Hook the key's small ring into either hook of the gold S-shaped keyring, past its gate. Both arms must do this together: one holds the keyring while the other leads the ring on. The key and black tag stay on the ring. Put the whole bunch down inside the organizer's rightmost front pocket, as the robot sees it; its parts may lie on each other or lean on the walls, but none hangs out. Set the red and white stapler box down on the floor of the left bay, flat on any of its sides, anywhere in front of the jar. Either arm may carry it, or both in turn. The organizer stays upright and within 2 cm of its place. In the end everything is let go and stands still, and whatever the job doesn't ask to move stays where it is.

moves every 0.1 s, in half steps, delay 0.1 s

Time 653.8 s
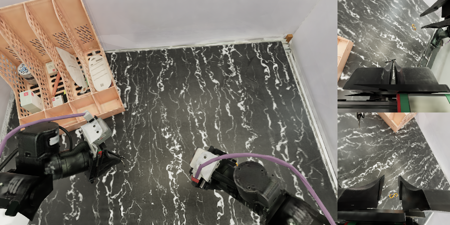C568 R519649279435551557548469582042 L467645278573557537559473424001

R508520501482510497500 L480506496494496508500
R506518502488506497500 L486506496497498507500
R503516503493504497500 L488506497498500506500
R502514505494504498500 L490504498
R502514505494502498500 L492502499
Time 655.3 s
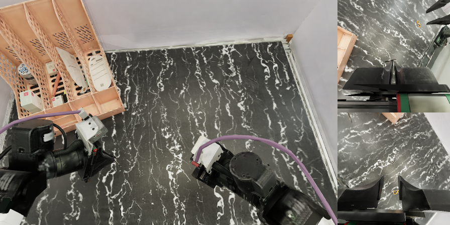C568 R521651280441559556557480580042 L462645279568563538565474428001

R525530487450530501500 L453512498480484518500
R525532482448528500500 L455512494480482518500
R524530480448528500500 L453512493480482518500
R523530477447528502500 L451514493479482519500
R523530475447528502500 L450512495479482519500
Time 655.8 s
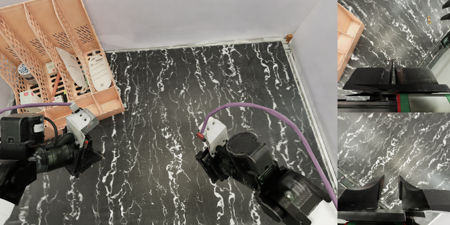C568 R525653281451572550572501570042 L454645281557573538574475438001

R523530475447528502500 L452514495479482519500
R525530476448530500500 L451514493479482519500
R524530473448530500500 L452512491480482518500
R527530472450530501500 L451510493480482518500
R528528470450530501500 L451510493480482518500
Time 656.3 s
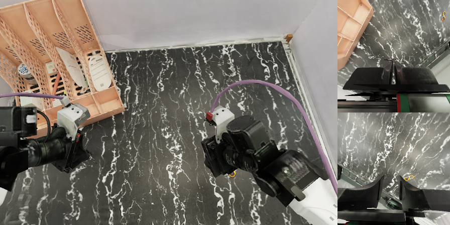C568 R530657281460584537584518551042 L445646282544582536583478449001

R529528471451532499500 L453510493479482519500
R530528474453532498500 L454512492479480519500
R533532473454532496500 L452512491479480519500
R538534470457534495500 L450510490478478517500
R546536472461538490500 L450510490478478517500
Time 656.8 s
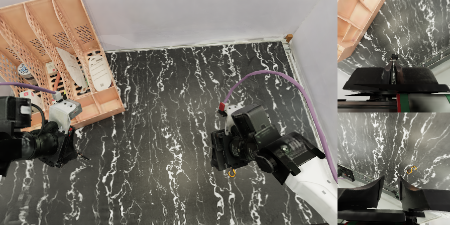C568 R536661280467591524593526526042 L436647283531590531589484458001

R553538472464540487500 L452508491478478517500
R559542473466542482500 L453510489477478519500
R565550473468544478500 L453508489477476519500
R566558471468544474500 L453508489479476519500
R565564469468544474500 L453508487479476519500
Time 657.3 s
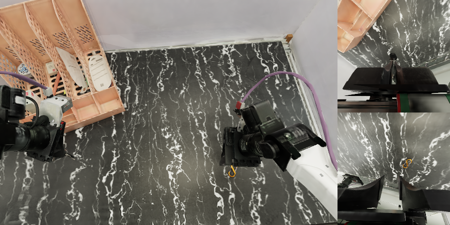C568 R545666280477596516597523497042 L428648284518595524595490469001

R551556465472532478500 L467506486483482515500
R541556463474530478500 L469506487484482513500
R532552466476528479500 L470506488485482511500
R529552467476526479500 L470504488485482511500
R526548468479522483500 L477506488488486508500
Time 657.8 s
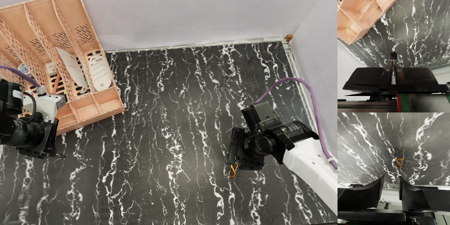C568 R551673279489599509596513475042 L421648285508598518597496477001

R522542468481518483500 L484504487489488506500
R519538471485516485500 L488504486491490505500
R517536475485514485500 L489502489491490505500
R515538474485514485500 L489504489491490505500
R515538474485512485500 L489504491491490505500
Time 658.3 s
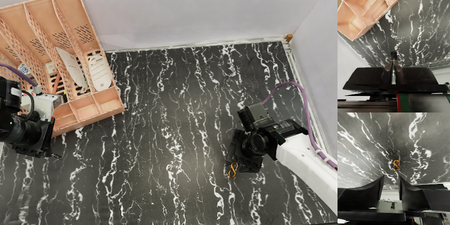C568 R552678278495600504593506464042 L418649284504599515598499481001

R513536473486512486500 L489504491491490505500
R513528473488508488500 L493504491492490503500
R513522473489504489500 L496504490493492501500
R514518471490500492500 L498504488493492501500
R512518470490500492500 L498502488495492502500
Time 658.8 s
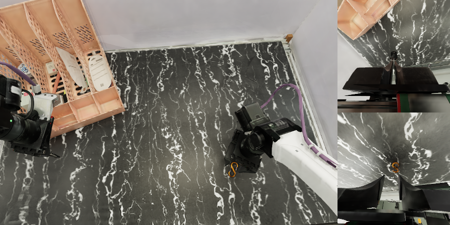C568 R553680279498600502590503457042 L417649285502599514598500482002

R512518470490498492500 L498502488495492502500
R512518470490498492500 L499502491496494500500
R511514474490498492500 L500502494
R508508482493498495500 L500502496
R503504488
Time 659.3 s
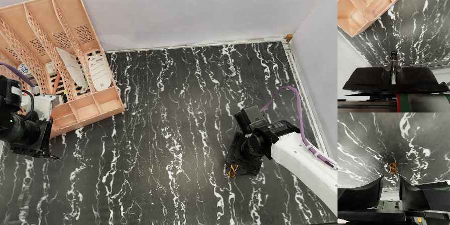C568 R554682277500600500590500457042 L417649284502599512599500485002

R501502492
R500500494
R500500496
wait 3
R501510498
R498522499500502500500
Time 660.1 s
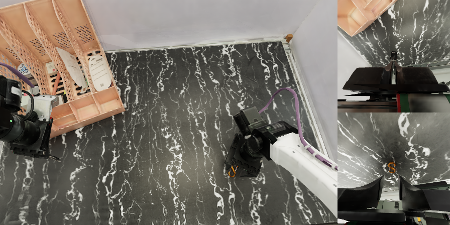C568 R554683275501600499591499458042 L417649283502599511599500486002

R497530501
R497534507
R494532515
R495528517507502503500
R494520519507502503500
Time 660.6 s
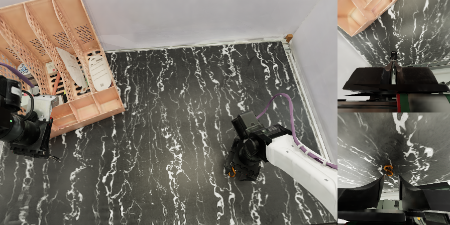C568 R555688273502600495590496457042 L417649283502599511599500486002

R495512517507502503500
R495506517506502502500
R496506516506502502500
R496506516506502502500
R496506516506502502500
R496506516506502502460
R495506517506502502460
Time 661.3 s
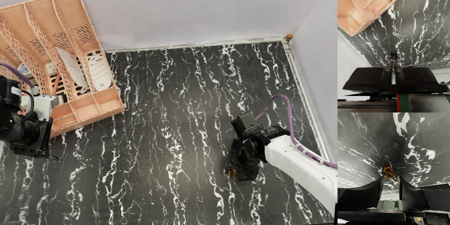C568 R555689273502600496590496457035 L417649283502599511599500486002

R496506514506502502472
R498504510504502502480
R498504510504502502480
R498504510504502502480
R498504510
R498504510
R496486509505498509490 L520502500507508494500
R496470509507496520490 L539502499514514486500
R487448510508492532490 L562502497523524477500
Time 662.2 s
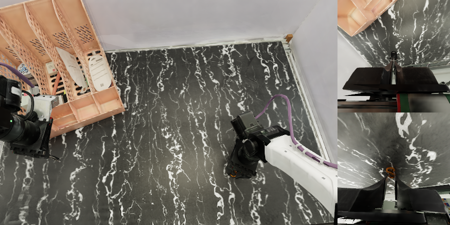C568 R554689274501600496590498457021 L417650283502599511599500485002

R480428507510488543490 L581492499532530470500
R462414502512482548490 L595482505541534465500
R447408497513480553490 L602480510544538462500
R433412494512478555490 L601484512544538462500
R428414492509478556490 L602486514542538461500
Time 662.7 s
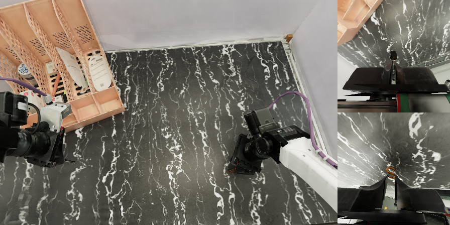C568 R551682276481598503590519460021 L428651280519596522595488471002

R424412495511480557490 L602486514543538459500
R422410496511480557490 L605482513543540459500
R418406500515480558490 L605480513546540458500
R414402503519480560490 L608478512546540458500
R413400505520478562490 L608476512546540458500
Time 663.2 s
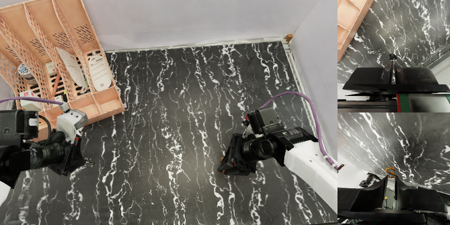C568 R540674275456590502584542465021 L443653279542585532584477451002

R410396504521478563490 L606474511546540456500
R410396502520478562490 L606470511548540457500
R410394502520480562490 L605470509548540457500
R411392500519480564490 L607466508548540457500
R412390498519480564490 L607462508547540455500
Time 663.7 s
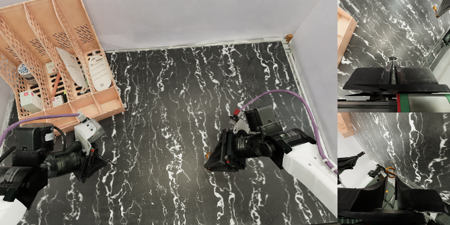C568 R528665277433574503571565474021 L458655278564568537568472432002

R414392493517480563490 L605460507547540455500
R418394490517480563490 L604458504547540455500
R424400486515480563490 L603456502547540455500
R429400488517480563490 L602458499545540454500
R436408488517478563490 L598460498543542453500
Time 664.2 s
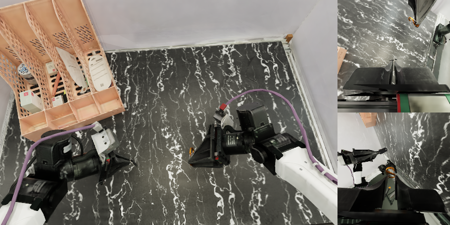C568 R514655278415552503551584482021 L473655278583545534548477415002

R443416487518478562490 L590462496540540456500
R458430487516480550490 L571460497534532464500
R467444486514480545490 L561454495535530467500
R472448484515480541490 L553454492532528470500
R475454483516480539490 L550464488529528471500
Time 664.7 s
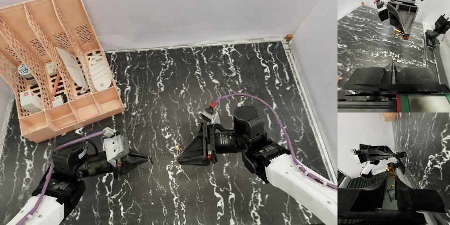C568 R506649279404528502528595488021 L485654280594523526530484406002

R480456481514480534490 L544472484523526477500
R484456480516482530490 L537472483522524479500
R486456481518482529490 L534470482521522481500
R488462478517482527490 L532472481521522481500
R488466478515482526490 L533478479518522482500
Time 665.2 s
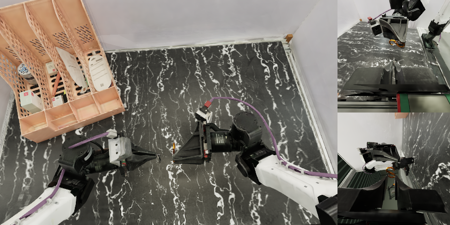C568 R502648279401513500513599491021 L491652281598510519520491402002

R490468478516484524490 L531478478518522484500
R494468478516486520490 L524478478514518488500
R498468480514488514490 L517478479512514492500
R500470480513488510490 L513478479509510493500
R500474480512488507490 L510482480509510495500
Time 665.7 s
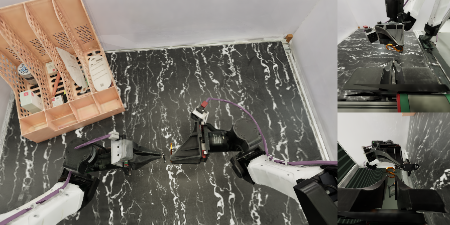C568 R500647279400504497504600493021 L494651281599504514514495401002

R500480480511488505490 L510486480506508496500
R498484484509490504490 L510490480503508497500
R500486489506494502490 L509492484503508497500
R500488496506498502490 L505494489
R500488500 L500496494
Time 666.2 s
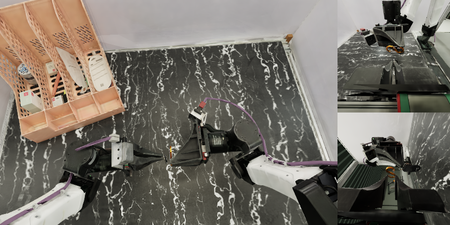C568 R500645276400502492502600496021 L495650279599501510510498401002

R499490502
R499490502
R499490502
R498494504
R498498504
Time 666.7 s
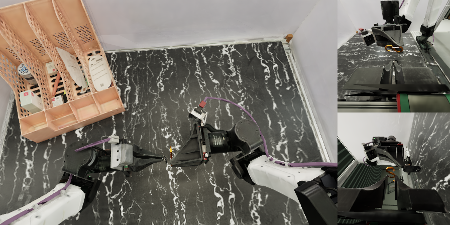C568 R500644276400501492502600497021 L495649278600501509509499400002

R498500504
R498500504
R498500504
hold
L505498504
L510496506
L516492509
L518490514
L518486518
